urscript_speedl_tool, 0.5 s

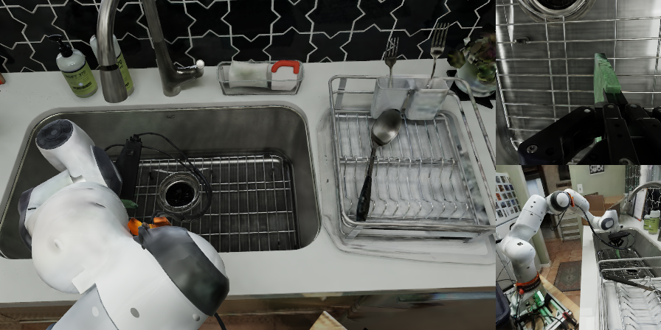R -356 891 461, 1 99 13, -3 13 -99, 5. Camera 778, -1 85 53, 100 2 0

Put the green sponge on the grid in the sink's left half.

speedl(in_tool([-0.001, 0.002, 0.027, 0.00, 0.00, 0.00]), a=5)
rq_move(255)
